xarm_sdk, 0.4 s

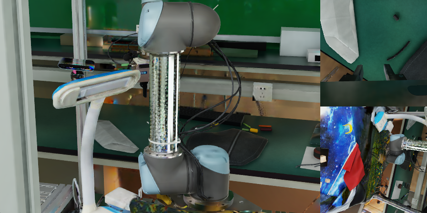R 468 279 210, 8 4 -100, 53 -85 1, 34. Camera -1347 -128 755, 93 19 -30, 20 -98 0
arm.set_servo_cartesian([467.8, 279.1, 209.8, 179.6, -5.4, 32.0])
arm.set_gripper_position(266)

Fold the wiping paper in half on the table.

finish()
